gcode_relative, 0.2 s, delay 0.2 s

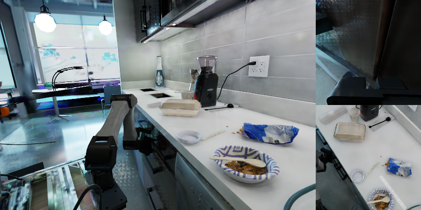R 395 325 -246, 88 22 -42, 25 -97 2, 0. Camera -103 -444 283, 58 78 -23, 80 -60 -4

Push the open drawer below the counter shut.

G91 G1 X-17.8 Y2.3 Z2.2 A-0.2 B-0.1 C-0.4 S25.0
